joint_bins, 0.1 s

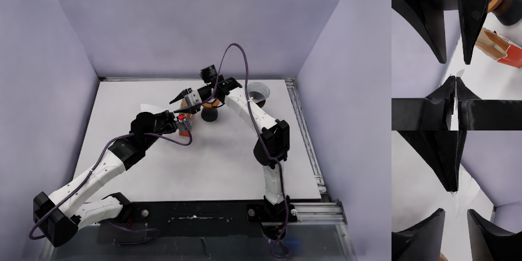R joints 32 120 117 -44 -71 -87, 349 92 275, -32 92 -24, 65 39 65, 30. L joints -39 61 52 -8 -8 52, 316 114 281, 83 -49 -28, -49 -38 -78, 1. Camera -164 13 953, 51 -1 -86, -1 -100 0

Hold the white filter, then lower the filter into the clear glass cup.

128 128 127 129 128 128 92 128 128 128 128 128 128 0
